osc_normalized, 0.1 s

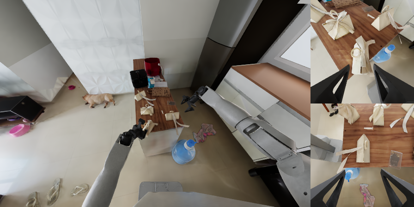R 684 -198 138, -9 57 -82, 99 17 0, 89. L 497 154 88, 62 -38 -68, -51 -86 1, 62. Base. Camera 158 58 787, 66 0 -75, 0 -100 0

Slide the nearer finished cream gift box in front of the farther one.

[0.000, 0.000, 0.000, 0.000, 0.000, 0.000, -1.00, 0.015, -0.013, -0.055, 0.003, -0.001, -0.005, -0.40, 0.000, 0.000, 0.000]
